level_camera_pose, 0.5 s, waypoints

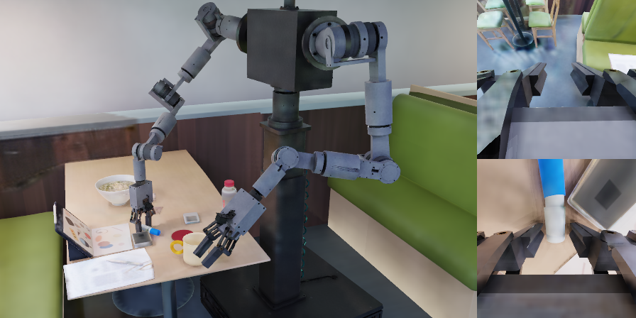R -397 922 1675, -1 100 -1, -56 -1 -83, 42. L -92 647 1022, -65 68 -33, -47 -2 88, 39. Base. Camera 934, 0 34 94, 100 0 0
R401730669499600499444499417042 L477662506435568467453498588039 B500500500

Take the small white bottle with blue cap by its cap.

R401731669499600499444499417043 L477662506435568467453498588041
